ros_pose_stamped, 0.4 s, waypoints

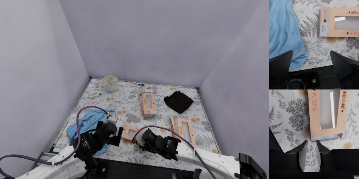R 151 -29 68, 27 39 -88, 96 -22 20, 20. L 167 205 133, 64 -11 -76, -17 -99 0, 89. Camera -42 64 805, 66 4 -75, 10 -99 3
right_pose: {position: {x: 0.1510, y: -0.0286, z: 0.0683}, orientation: {x: -0.744, y: -0.622, z: -0.235, w: 0.064}}
right_gripper: {position: 0.0205}
left_pose: {position: {x: 0.1666, y: 0.2050, z: 0.1326}, orientation: {x: 0.934, y: -0.080, z: 0.347, w: 0.028}}
left_gripper: {position: 0.0892}

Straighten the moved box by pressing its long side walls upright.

right_pose: {position: {x: 0.1754, y: -0.0155, z: 0.0816}, orientation: {x: -0.743, y: -0.636, z: -0.170, w: 0.122}}
right_gripper: {position: 0.0014}
left_pose: {position: {x: 0.1666, y: 0.2049, z: 0.1326}, orientation: {x: 0.934, y: -0.081, z: 0.346, w: 0.028}}
left_gripper: {position: 0.0880}
